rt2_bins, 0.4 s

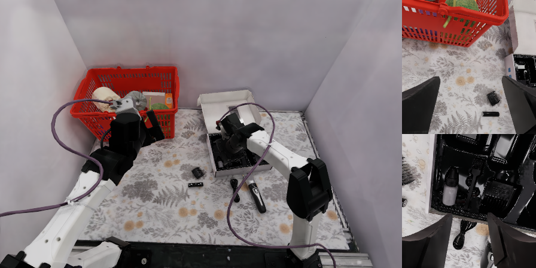R 375 -90 94, 32 15 -94, 41 -91 -1, 49. L 356 222 302, 91 3 -41, 15 -95 28, 85. Camera -86 41 858, 62 -1 -79, 2 -100 2

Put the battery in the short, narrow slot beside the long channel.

0 94 191 120 135 120 250 159 128 128 128 128 128 128 0
